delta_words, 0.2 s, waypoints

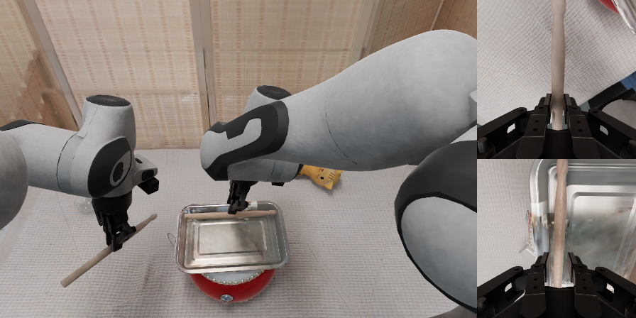R -20 638 502, -25 97 -1, 7 0 -100, 24. L -278 616 386, -18 96 -21, 75 0 -67, 15. Camera 834, -1 69 72, 100 1 0

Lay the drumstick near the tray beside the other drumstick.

R right 29 up 23 away 27 tipnear 3 cw 6 tipleft 1 open 21 L right 33 up 20 away 5 tipaway 1 cw 8 tipright 1 close 15
